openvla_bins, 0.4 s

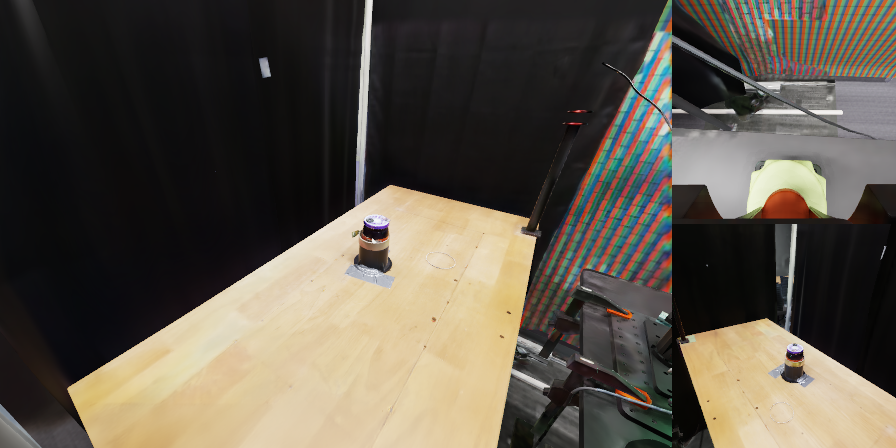R 843 133 540, 31 45 84, 83 31 -47, 36. Camera 467, 1 -87 -49

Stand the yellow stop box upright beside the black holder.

115 89 139 129 109 116 0
